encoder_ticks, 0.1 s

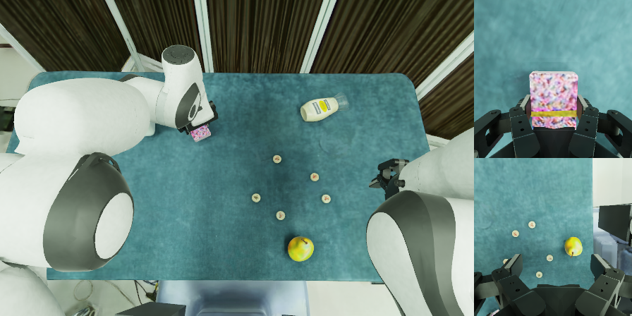R joints 0 -41 -1 -152 0 113 46, 339 -252 320, 3 0 -100, -100 2 -3, 85. L joints -1 35 -6 -108 6 142 90, 628 171 45, -1 0 -100, -56 83 0, 53. Camera 204 10 854, 37 3 -93, 9 -100 1
2052,1582,2037,317,2043,3334,2571,85,2035,2443,1975,820,2113,3665,3074,53

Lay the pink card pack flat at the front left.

2052,1582,2037,317,2043,3334,2571,85,2044,2376,1969,728,2108,3693,3078,14
